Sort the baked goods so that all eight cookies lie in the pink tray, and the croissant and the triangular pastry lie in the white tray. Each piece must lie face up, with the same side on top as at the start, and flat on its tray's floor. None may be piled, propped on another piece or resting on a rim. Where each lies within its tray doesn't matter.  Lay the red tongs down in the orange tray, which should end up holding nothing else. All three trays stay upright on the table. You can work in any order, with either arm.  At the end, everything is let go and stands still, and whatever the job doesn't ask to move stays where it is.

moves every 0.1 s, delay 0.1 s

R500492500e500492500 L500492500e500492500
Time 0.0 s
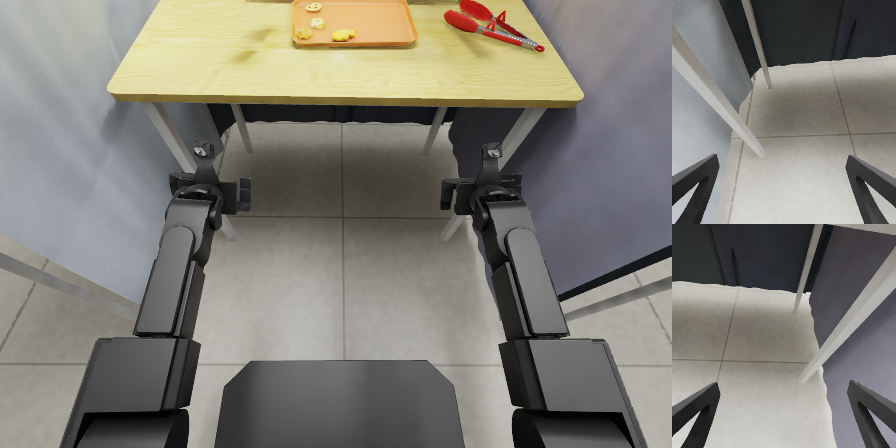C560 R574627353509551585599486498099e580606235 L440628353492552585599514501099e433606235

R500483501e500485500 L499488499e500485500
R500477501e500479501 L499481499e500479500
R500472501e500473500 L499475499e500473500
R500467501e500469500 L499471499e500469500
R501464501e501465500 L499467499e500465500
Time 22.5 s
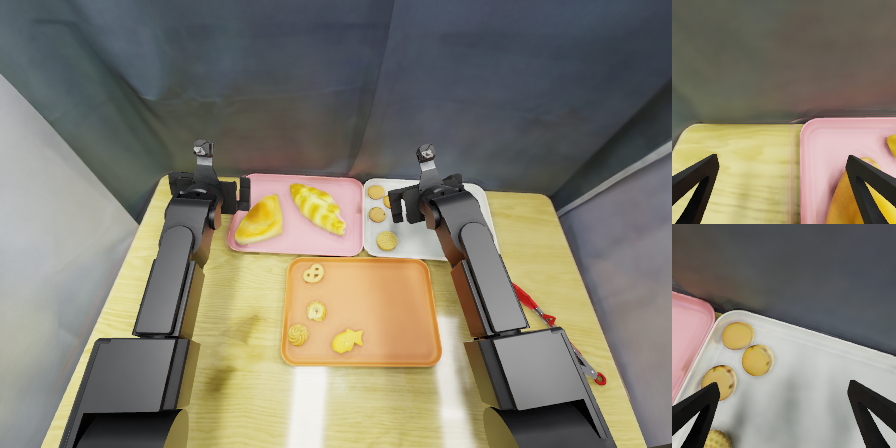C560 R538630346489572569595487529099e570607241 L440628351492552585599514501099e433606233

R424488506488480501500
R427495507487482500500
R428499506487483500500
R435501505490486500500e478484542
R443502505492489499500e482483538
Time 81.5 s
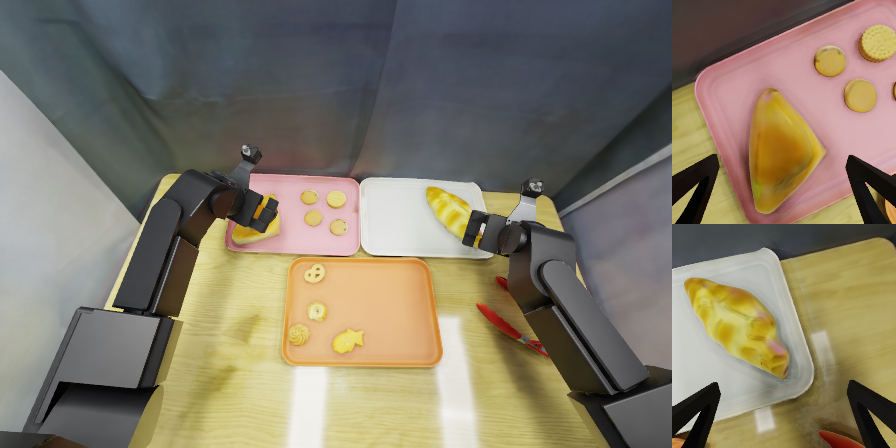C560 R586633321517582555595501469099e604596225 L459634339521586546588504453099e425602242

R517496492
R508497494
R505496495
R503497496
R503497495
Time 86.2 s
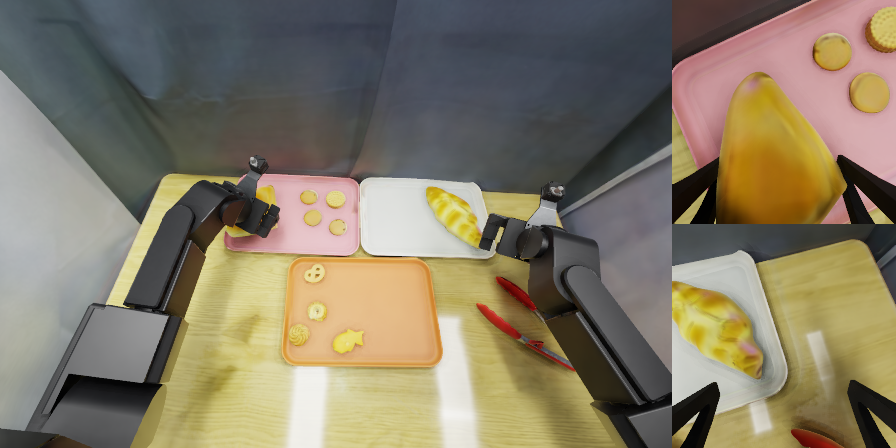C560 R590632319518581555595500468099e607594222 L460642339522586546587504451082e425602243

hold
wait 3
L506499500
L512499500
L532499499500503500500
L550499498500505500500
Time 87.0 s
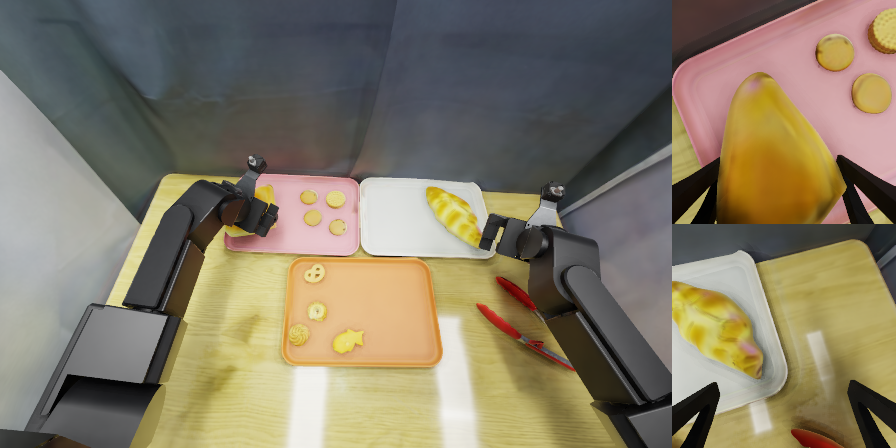C560 R590632319518581555595500468099e607594222 L461642339520587546588505453082e428603243

L573497498501508499500
L581495499501510499500
L584493500501512499500
L582492503501512500500
L580495501500512500500
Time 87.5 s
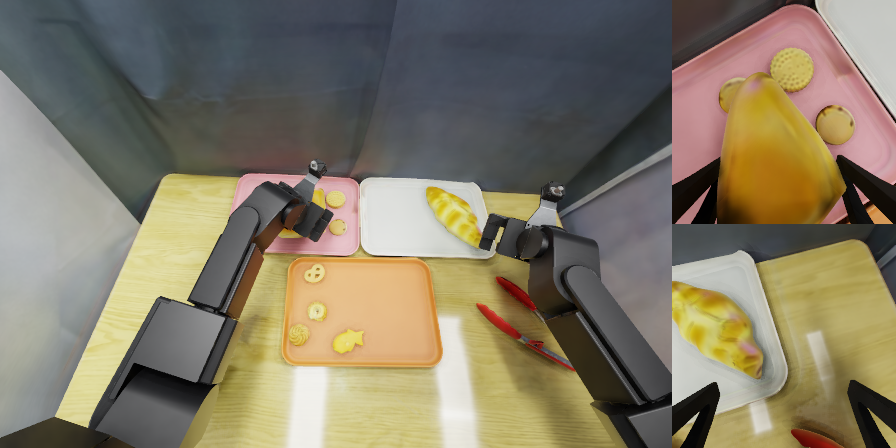C560 R590632319518581555595500468099e607594222 L495640338527586543580504441081e443605248

L580498499500512500500
L575498499500511500500
L572497499500510500500e532488529
L563498500501508501500e527487529
L557500499501508502506
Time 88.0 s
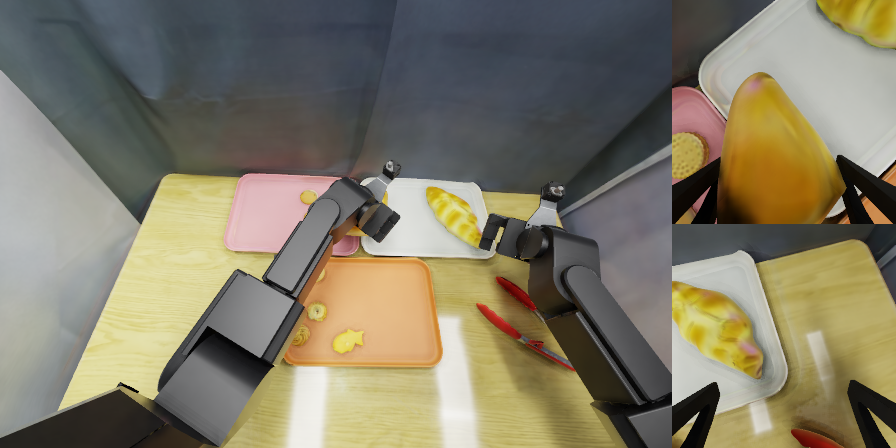C560 R590632319518581555595500468099e607594222 L528640337534586539571504429081e459603258

L545510497500506501500
L536517498500505501500
L517522499499503503500e507489518
L507521500499502503500e499490518
L503513502501503503500
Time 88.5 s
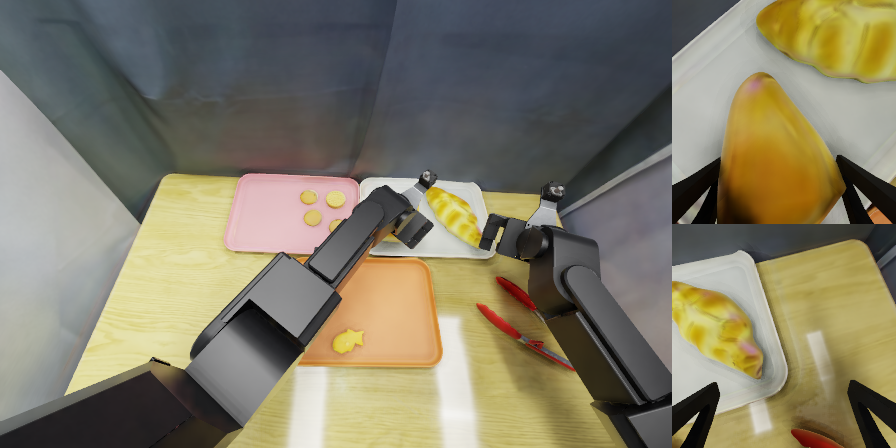C560 R590632319518581555595500468099e607594222 L543647336538585536567502426081e467599265

L497511503501501503500
L499505502
L501500502
L502498502
L502498502
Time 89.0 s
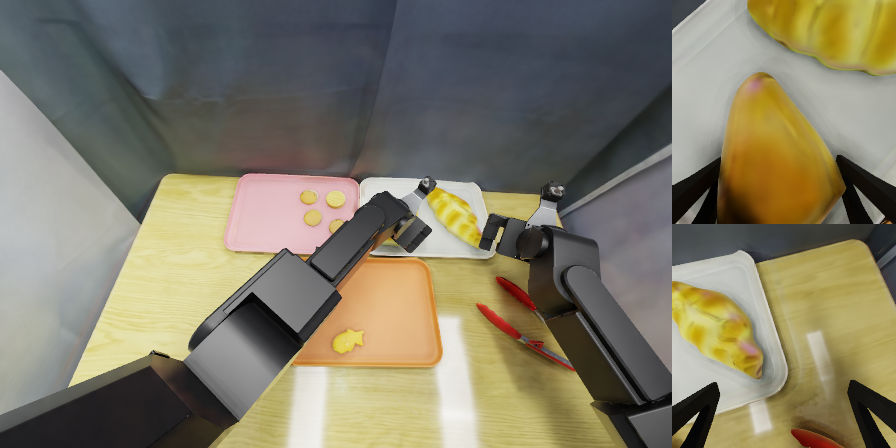C560 R590632319518581555595500468099e607594222 L542650336536586536567503426081e466598267

L501498502
L501498502
Le499497505
hold
hold
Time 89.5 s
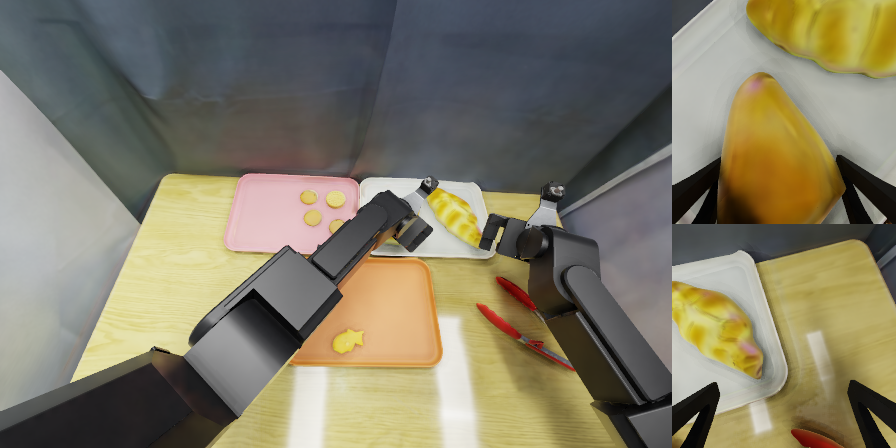C560 R590632319518581555595500468099e607594222 L542650336536586536566504425081e466598268

hold
hold
hold
hold
hold
hold
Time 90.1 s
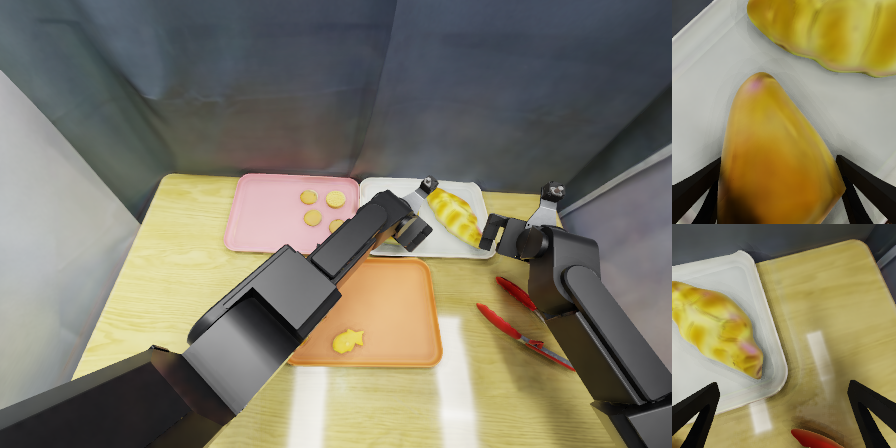C560 R590632319518581555595500468099e607594222 L542650337536586536566504425081e466597268

hold
L501499500500500500520
L501499500500500500520
L501499500500500500513
hold
L501492500e494495508
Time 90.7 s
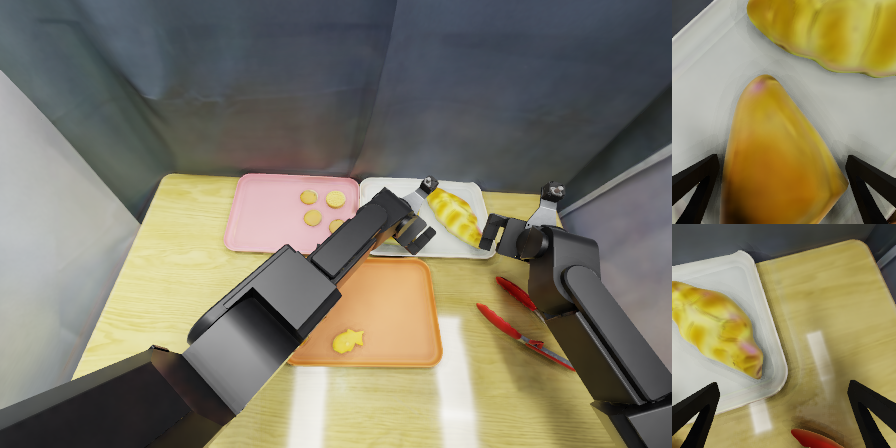C560 R590632319518581555595500468099e607594222 L542650337536586537567504425099e465597268

L501486500e492495509
L497469503503502502500
L500452502
L487455483502500497495
L467468464502500496495
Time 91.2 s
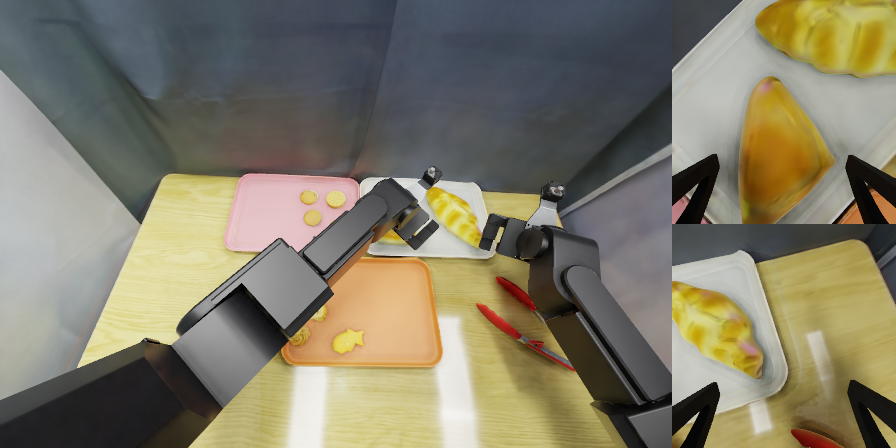C560 R590632319518581555595500468099e607594222 L540636335534587536566505425098e458598267

L449491447500500497492e441521453
L446500443499499498492e440516449
L449495446501501499492
L456490444501501496492
L454492445499500496492
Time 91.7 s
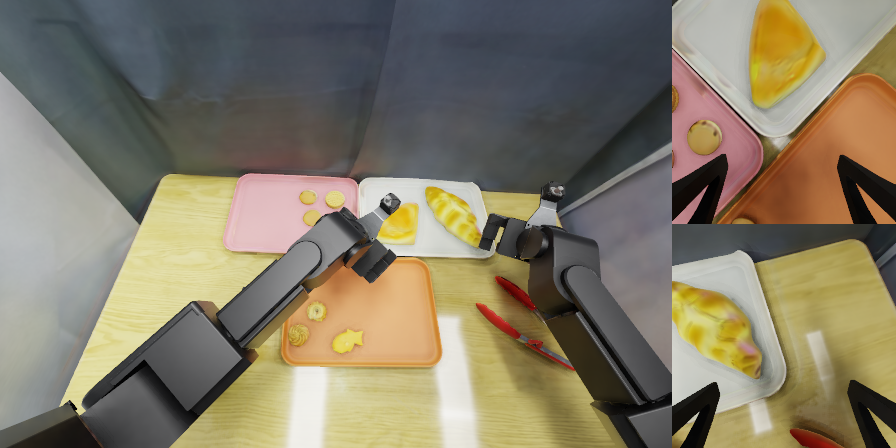C560 R590632319518581555595500468099e607594222 L514636310535587535566503425082e434603247

L449495447499500498492
L454499457501499499492
L462505462500499498492
L477516475499499499492
L485523487499499500494
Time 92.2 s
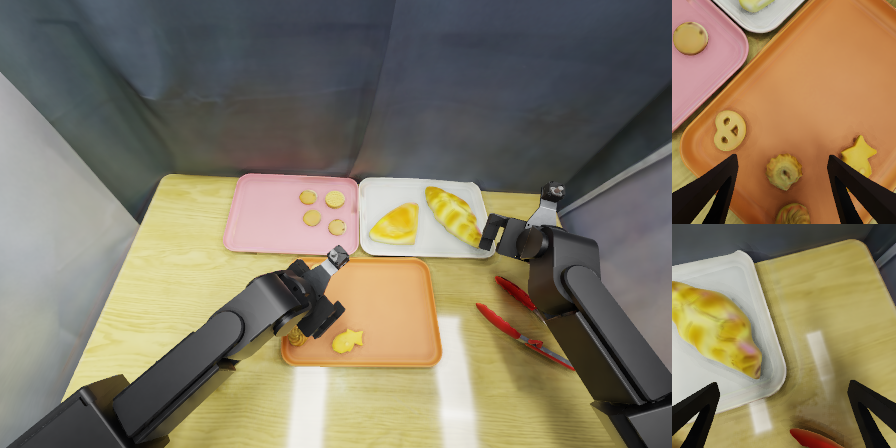C560 R590632319518581555595500468099e607594222 L495639289538586533566500425066e415600228

L494520496
L494518496
L496511496
L497505497
L498503497
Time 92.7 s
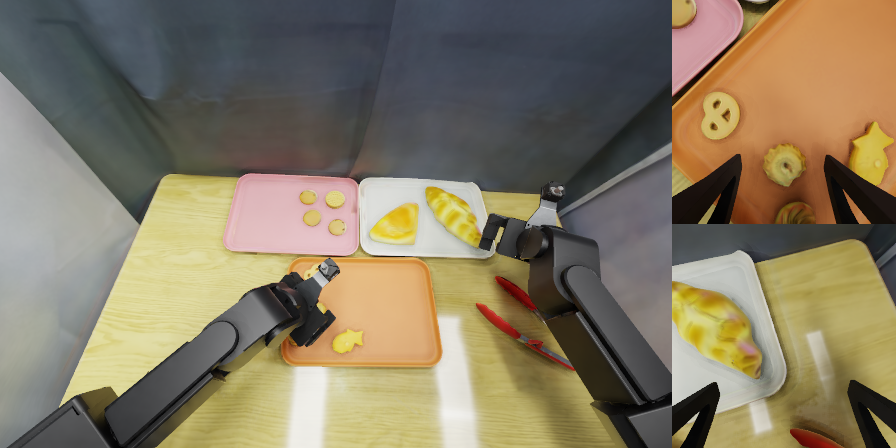C560 R590632319518581555595500468099e607594222 L494645289539586533566499425064e413599225

L499502497
L499502497
L498502497
L498501498
hold
hold
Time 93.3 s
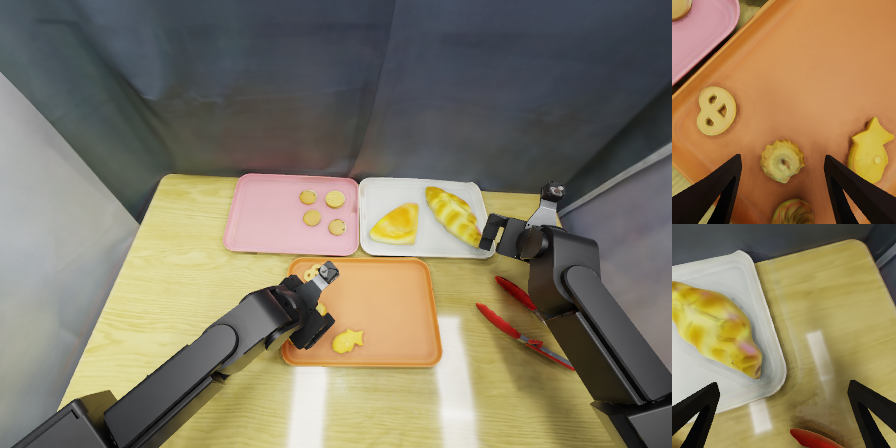C560 R590632319518581555595500468099e607594222 L494645288538586533566500425064e413599225

hold
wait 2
L503506499
L504512498
L506517496
L506517496
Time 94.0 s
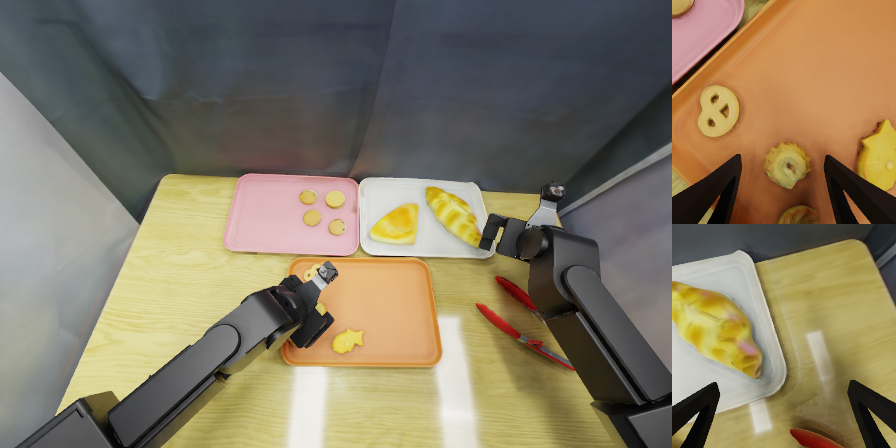C560 R590632319518581555595500468099e607594222 L493649289537586535567501426064e413599224

L503514497
L501510496
L501504496500501500495
L501503496499501501495
L501503495499501501492
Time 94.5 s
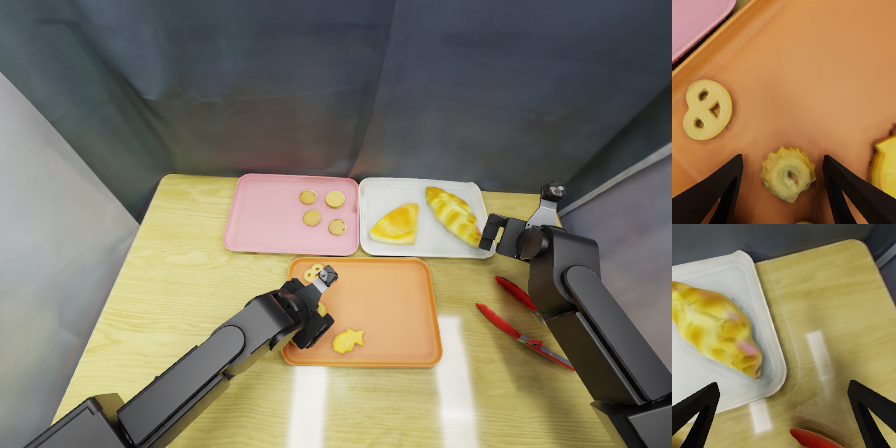C560 R590632319518581555595500468099e607594222 L494652289538585535567500426059e414600224

L501503496499501500492
L500503497499500501492
L500503497499500501492
L500503497499500501492
L499503497499501501492
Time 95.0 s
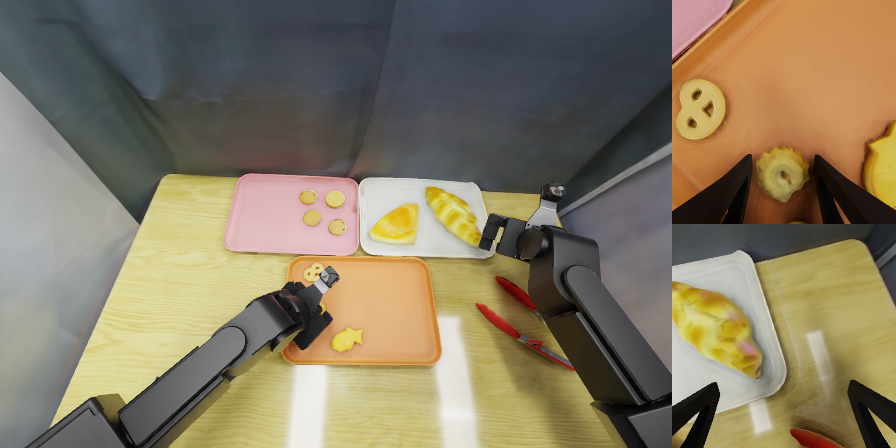C560 R590632319518581555595500468099e607594222 L494652289538586535567500426044e415600224

L499503497499501501492
L500502498500500500492
L500502498500500500495
L500503498499500501495
L500498498499501501506
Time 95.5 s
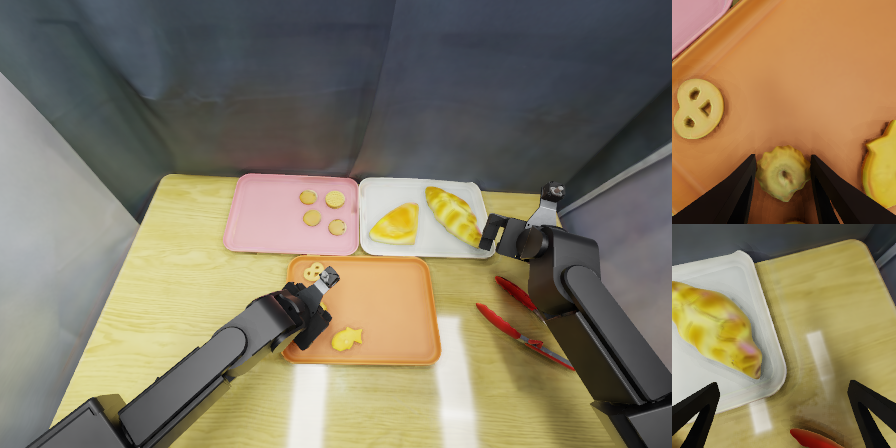C560 R590632319518581555595500468099e607594222 L494652289539585535567500426042e415600224

L499493498
L500481499
L501468500
L502467502502500498500
L505471503503500496500
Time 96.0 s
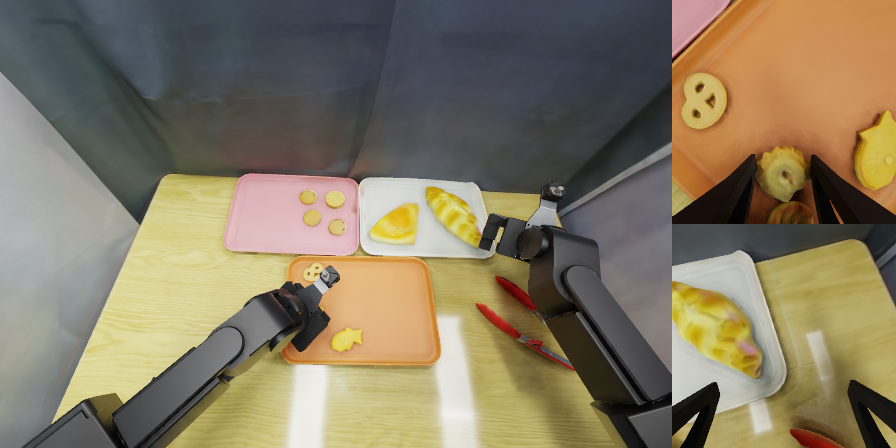C560 R590632319518581555595500468099e607594222 L493647287535588533567501425042e414600224

L503482503502500497500
L500488502
L499491503
L499492503
L500492503
L500492502
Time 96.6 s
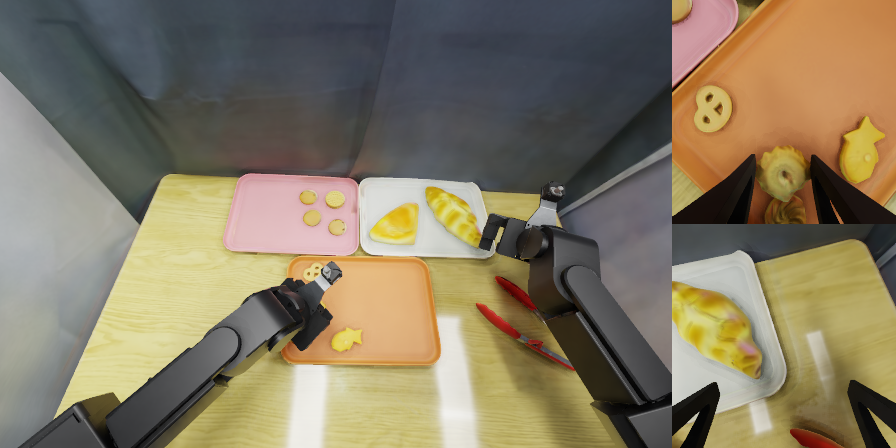C560 R590632319518581555595500468099e607594222 L494644287537587533566500425042e414599224

L499494502
L500496501
hold
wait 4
L497499505
L494499511
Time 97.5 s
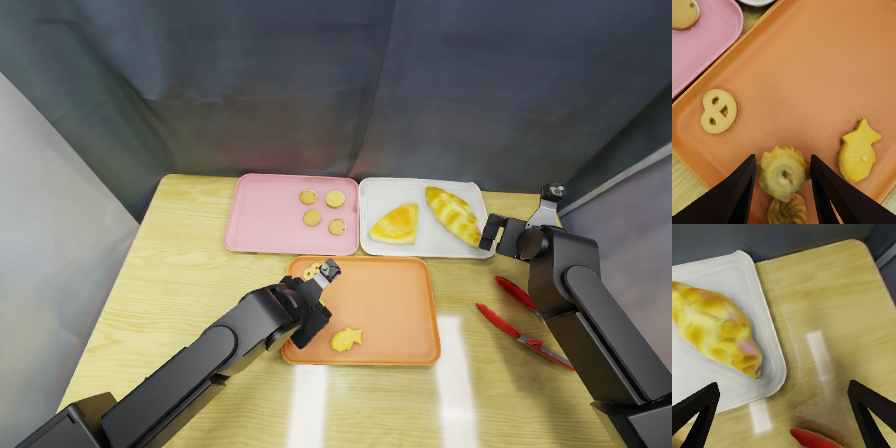C560 R590632319518581555595500468099e607594222 L494642288538586534567500426042e413599225

L484500527501497501500
L477499541501494501500
L467499557501490502500
L462500563501487503500
L459501568501484503500
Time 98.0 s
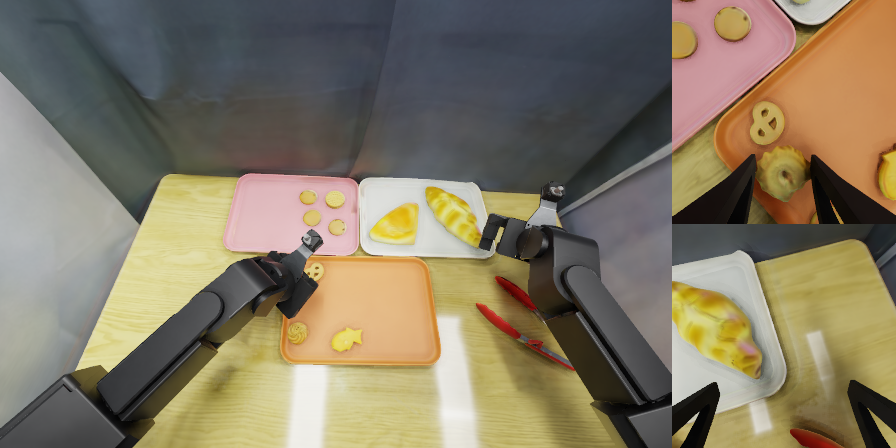C560 R590632319518581555595500468099e607594222 L486641302537586537573498432042e411598231

L460501567500483502500
L462501566500483502500
L466499565500484500500
L470500560500486500500
L469501557500486501500
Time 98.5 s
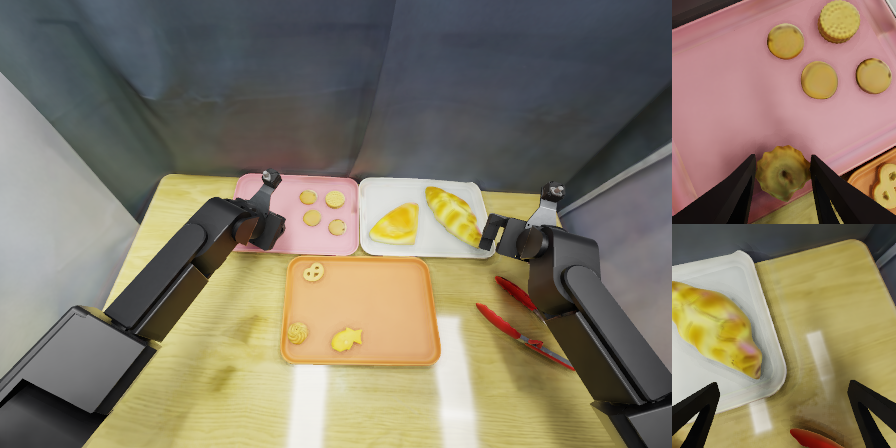C560 R590632319518581555595500468099e607594222 L467640332524586545589500454042e413596245

L473503550499489500500
L478504544499492500500
L482512534499494501500
L488520525499496500500
L495525511
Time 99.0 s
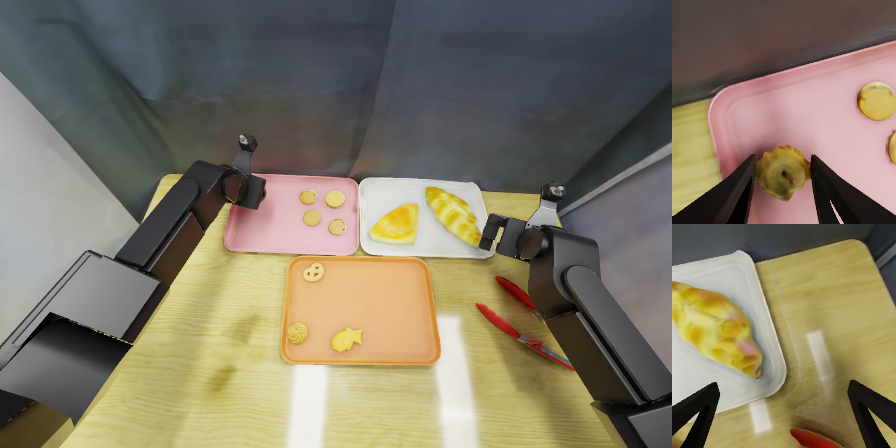C560 R590632319518581555595500468099e607594222 L455644354517586549595500468042e416592258

L498524504
L502516502
L504509503
L505502504
L505499504
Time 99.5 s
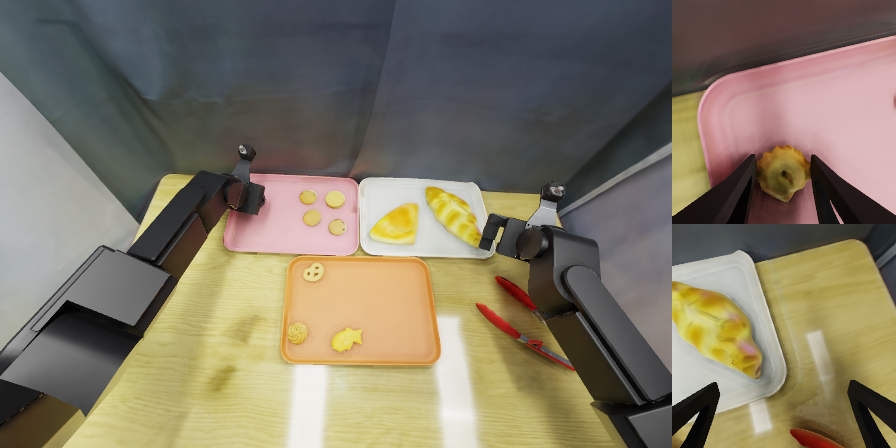C560 R590632319518581555595500468099e607594222 L453651354516586548595499470042e417592260

L505498504
L506498504
L505499503
L503500501
hold
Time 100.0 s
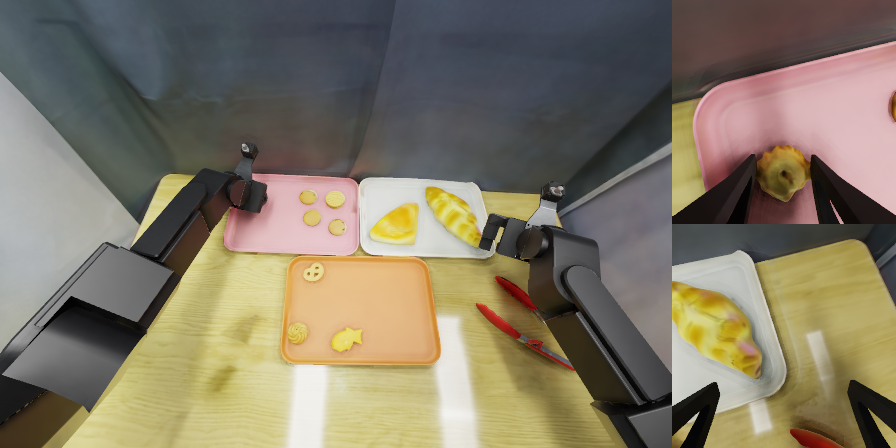C560 R590632319518581555595500468099e607594222 L455651355517586548595499469042e418592261

hold
hold
hold
L500499500500500500515
L500499500500500500515
L500492500500500500510
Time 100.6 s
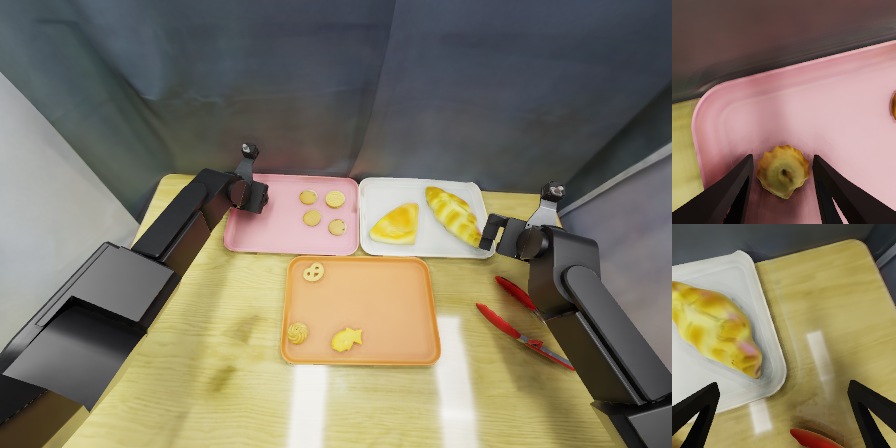C560 R590632319518581555595500468099e607594222 L455651355516586548595499469054e418592261

L500485500
L506471492501502500500
L512459484502504499500
L524469462502510499500
L534487442501513500500
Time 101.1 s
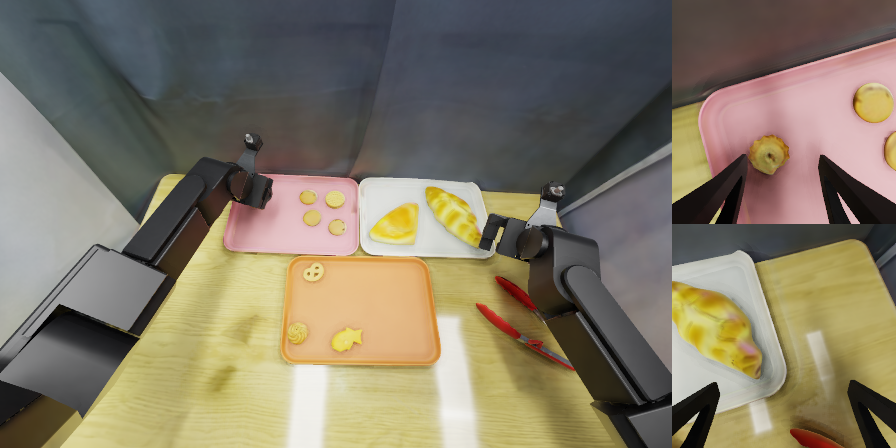C560 R590632319518581555595500468099e607594222 L460639350518587546593501463055e416593257

L541498430499516500500
L545499429498519500500
L541495433499521501500
L539495434500521501500
L540497432499521501500
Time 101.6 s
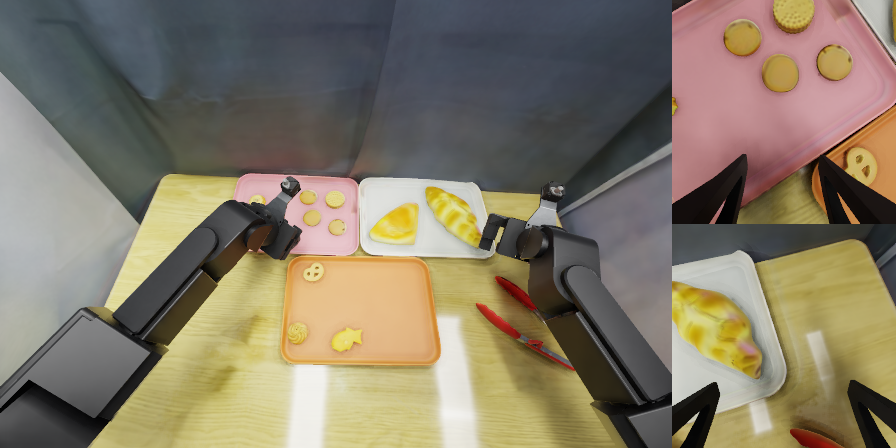C560 R590632319518581555595500468099e607594222 L480639318529588537577502436055e414597242

L542499430497521501500
L541497431498519500500e506507475
L541497432498517500500e510508474
L541499436497514498500
L541497443498512497500
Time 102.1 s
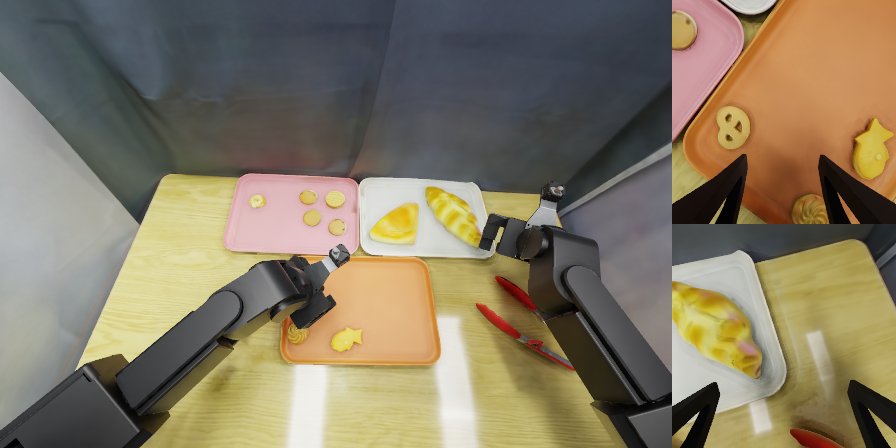C560 R590632319518581555595500468099e607594222 L499640287535591524553502415055e415600233

L527505458499508499500
L521512465498505498500
L510514480498502499500
L503515488
L499510494
